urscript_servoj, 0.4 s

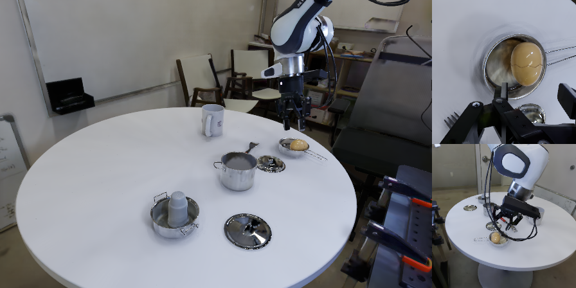R joints -34 36 9 -106 -8 122 -86, 489 -230 84, -33 13 -94, -86 37 35, 60. Camera 228 539 414, 53 -71 -46, -79 -61 5
servoj([-0.5847, 0.6351, 0.1600, -1.8572, -0.1457, 2.1289, -1.5015])
rq_move(82)

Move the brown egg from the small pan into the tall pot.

servoj([-0.5972, 0.6853, 0.1574, -1.8116, -0.1728, 2.1099, -1.5681])
rq_move(85)
